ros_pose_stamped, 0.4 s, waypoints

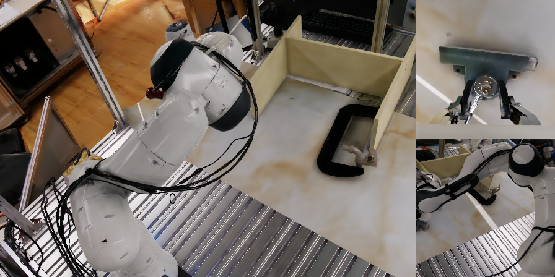R 538 290 39, -1 0 -100, -70 -72 1, 35. Camera -80 -531 992, 40 54 -74, 63 -75 -20
pose: {position: {x: 0.5381, y: 0.2901, z: 0.0387}, orientation: {x: 0.926, y: -0.377, z: -0.002, w: 0.002}}
gripper: {position: 0.0353}

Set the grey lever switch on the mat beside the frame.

pose: {position: {x: 0.5418, y: 0.2801, z: 0.0396}, orientation: {x: 0.921, y: -0.390, z: 0.000, w: 0.003}}
gripper: {position: 0.0000}
